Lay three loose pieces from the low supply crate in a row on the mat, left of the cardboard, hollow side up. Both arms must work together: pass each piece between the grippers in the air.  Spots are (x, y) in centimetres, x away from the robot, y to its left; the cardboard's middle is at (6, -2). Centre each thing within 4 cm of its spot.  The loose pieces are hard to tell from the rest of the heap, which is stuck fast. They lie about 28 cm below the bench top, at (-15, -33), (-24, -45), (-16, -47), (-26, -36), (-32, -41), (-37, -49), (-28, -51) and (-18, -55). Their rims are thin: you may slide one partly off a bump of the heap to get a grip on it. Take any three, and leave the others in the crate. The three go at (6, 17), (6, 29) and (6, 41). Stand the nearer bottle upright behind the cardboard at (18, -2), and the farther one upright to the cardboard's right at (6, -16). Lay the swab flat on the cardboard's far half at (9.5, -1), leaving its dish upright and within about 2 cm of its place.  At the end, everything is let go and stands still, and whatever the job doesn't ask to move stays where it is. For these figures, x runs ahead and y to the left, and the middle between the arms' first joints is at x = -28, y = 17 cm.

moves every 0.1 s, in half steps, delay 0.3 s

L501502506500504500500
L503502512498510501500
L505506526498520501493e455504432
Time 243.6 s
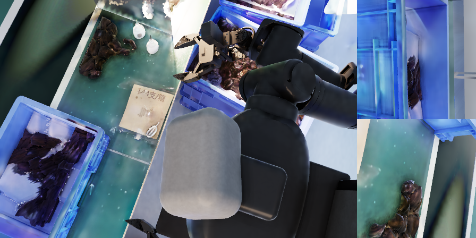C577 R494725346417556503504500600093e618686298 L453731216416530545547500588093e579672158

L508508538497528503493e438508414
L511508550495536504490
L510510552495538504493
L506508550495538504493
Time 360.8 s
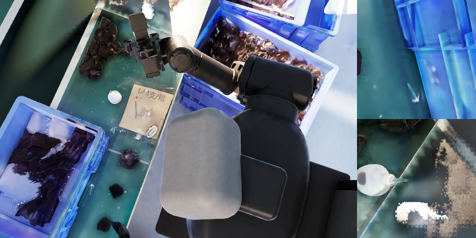C577 R467749381480571567596500529066e559720319 L439756214448572546566500575069e517672121

R498502505e504496514
Re507496512
hold
R502504499
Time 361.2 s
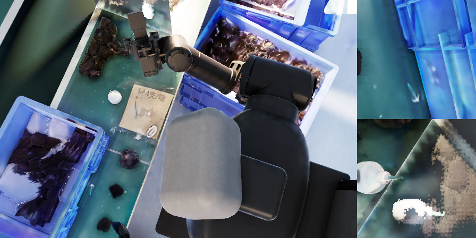C577 R467750383481571568596500527066e558720320 L439756214448572546566500575069e517672121

R502504499
hold
hold
hold
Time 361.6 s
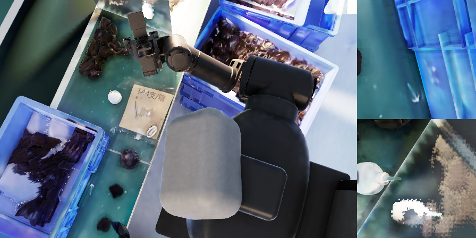C577 R466749384481571568596500527066e559719321 L439756214448572546566500575069e517672121

hold
R498510510
R495520519
R492534536
R488540547
R493532538
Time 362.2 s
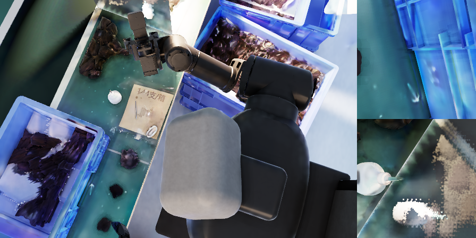C577 R466751384481571568596500527066e559719322 L439756214448572546566500575069e517672121

R494524531
R491522530
R492520527
R495510518
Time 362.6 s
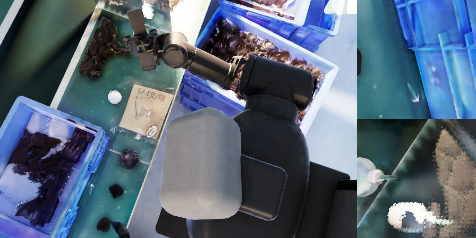C577 R465759391481571568596499527066e558719324 L439756214448572546566500575069e517672121

R495508513
R493508514
R495508513e500494515
R494506511e502494514
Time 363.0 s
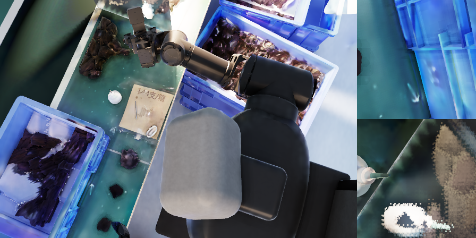C577 R464763396481571568596499527066e556718326 L439756214448572546566500575069e517672121

R495506509
R494502507
R495500509
R495502509
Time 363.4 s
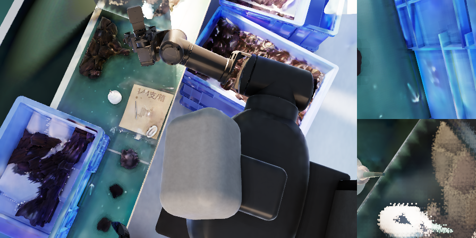C577 R463765398482571568596499527066e556717328 L439756214448572546566500575069e517672121

R496504511
R496500506
R497496503
R496496502501500502466
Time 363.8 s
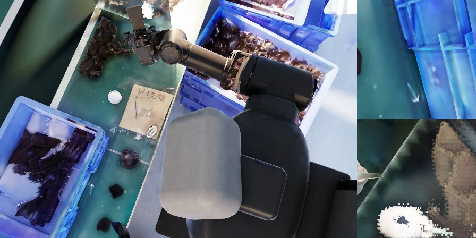C577 R463767399482571568596499527066e556717329 L439756214448572546566500575069e517672121

R497496503501500502466
R497496503501500502474
R498496501501500502486
R498498501500500500486
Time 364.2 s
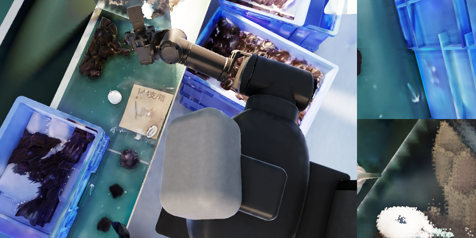C577 R463767400481571568596500527053e555717329 L439756214448572546566500575069e517672121

R500498500500500500486
hold
hold
hold
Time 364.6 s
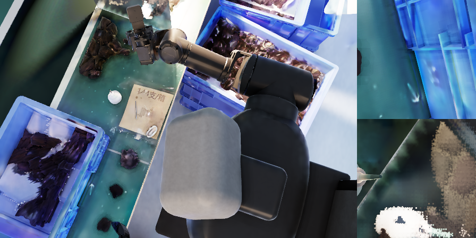C577 R462767400481571568596500527046e555717329 L439756214448572546566500575069e517672121

hold
R499496498
R499492498
R502476484500498500490
R505464472500496500490
R513462455498490501490
R519466444500484500490
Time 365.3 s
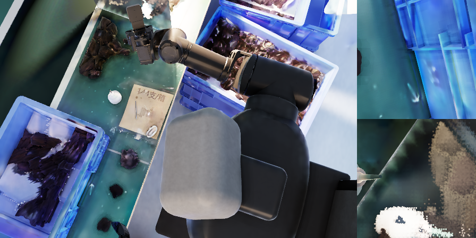C577 R462765399481571568596500527046e556717329 L439756214448572546566500575069e517672121

R519476459502488499490
R521488454500484500490
R525492441500478500490
R527498447499480498490
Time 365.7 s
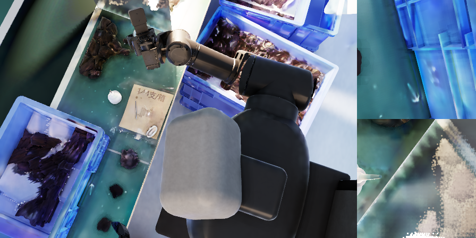C577 R465758390476571566594500534046e562717327 L439756214448572546566500575069e517672121

R526500445499478498490
R530500439500472500490
R528504444500476500490e562482488
R531508445501478497490e557480486
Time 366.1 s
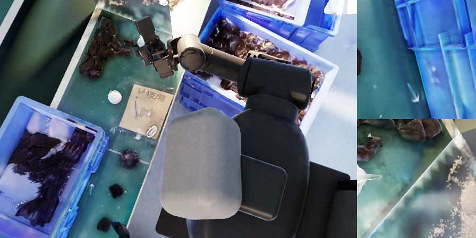C577 R469756379467571562588501547046e573715326 L439756214448572546566500575069e517672121

R530506439499476498490
R527508451499480498490
R526518456502486499490
R526528449502486499490
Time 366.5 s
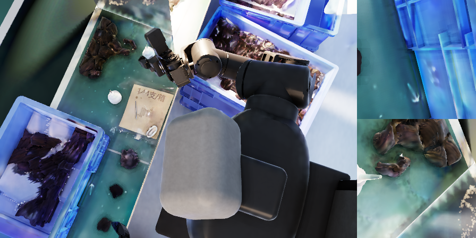C577 R474756367456571555579501562046e585711325 L439756214448572546566500575069e517672121

R525542448498488496490
R520540465499494498490
R513534479
R509530485
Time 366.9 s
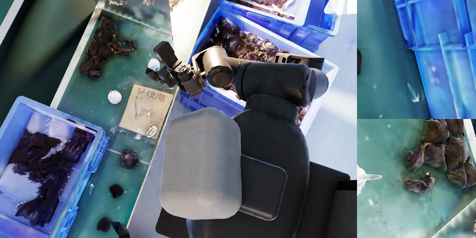C577 R478759358450570550571501570046e594706323 L439756214448572546566500575069e517672121

R504518494
R503512497
R502508499
R501506497
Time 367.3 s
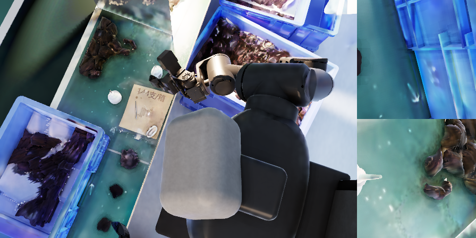C577 R480765354449570549570500571046e597705321 L439756214448572546566500575069e517672121

R501504497499500498521
R501504497499500498521
R499502498500500500517
R500502500500500500507
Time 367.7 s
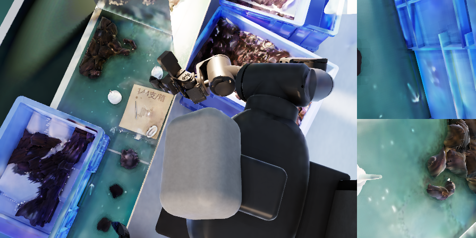C577 R480766354449571549570500571047e597705321 L439756214448572546566500575069e517672121

hold
hold
hold
hold
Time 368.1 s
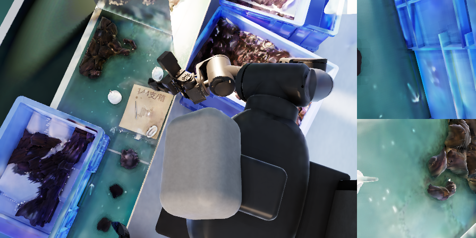C577 R480766354449571549570500571066e597705321 L439756214448572546566500575069e517672121

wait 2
R506492493
R514482487
R527462473
R539446463
R542428457
R542416457e543468474
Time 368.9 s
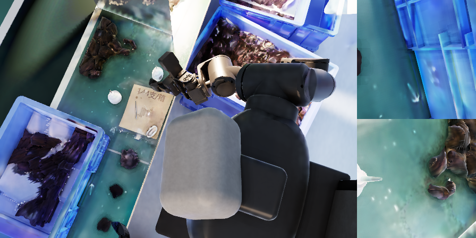C577 R482763352450571549570500571066e599704320 L439756214448572546566500575069e517672121

R534408463e532472479
R529406472
R521428482
R513452490
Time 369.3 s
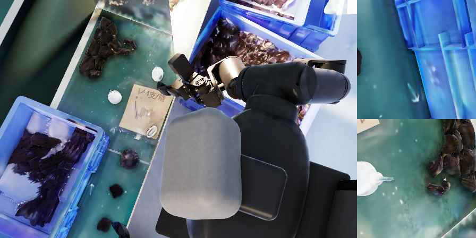C577 R490749344450571549570500572066e606698317 L439756214448572546566500575069e517672121

R507478495
R501490497
hold
hold
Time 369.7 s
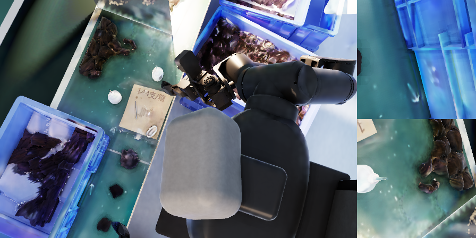C577 R494736341450571549570500571066e609695316 L439756214448572546566500575069e517672121

hold
hold
hold
hold
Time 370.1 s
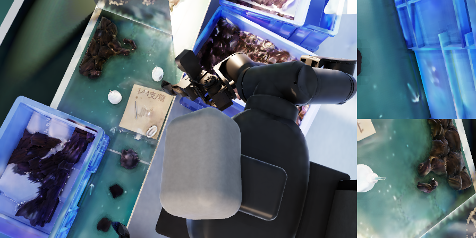C577 R494736341450571549570500571066e609695316 L439756214448572546566500575069e517672121

hold
hold
hold
hold
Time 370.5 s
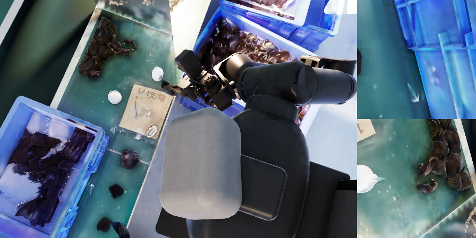C577 R494735340449571549570500571066e609695316 L439756214448572546566500575069e517672121

hold
hold
hold
hold
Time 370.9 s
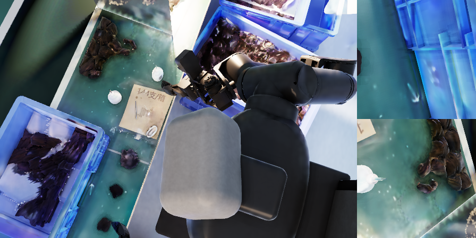C577 R494735340449571549570500571066e610695316 L439756214448572546566500575069e517672121

hold
hold
hold
hold
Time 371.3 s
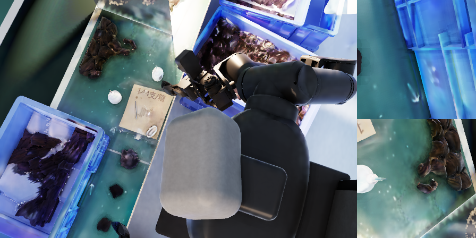C577 R494735340449571549570500571066e610695316 L439756214448572546566500575069e517672121

done
